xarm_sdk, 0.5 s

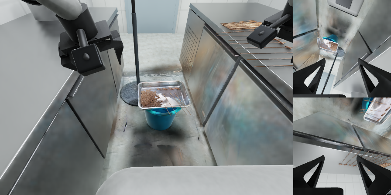R 428 -330 913, 11 -32 -94, 95 31 1, 89. L 371 174 904, 22 -11 -97, -30 94 -17, 89. Base. Camera 68 59 1090, 70 -1 -71, -1 -100 0
right.set_servo_cartesian([428.1, -330.4, 912.7, 179.4, 20.0, 107.7])
right.set_gripper_position(845)
left.set_servo_cartesian([371.3, 174.1, 904.1, -170.0, 10.0, -160.5])
left.set_gripper_position(839)
base.move(0.0, 0.0, 0.0)

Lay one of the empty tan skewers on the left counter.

right.set_servo_cartesian([428.2, -330.5, 912.6, 179.4, 20.0, 107.7])
right.set_gripper_position(843)
left.set_servo_cartesian([371.3, 174.0, 904.1, -170.0, 9.9, -160.5])
base.move(23.8, 5.0, 0.0)
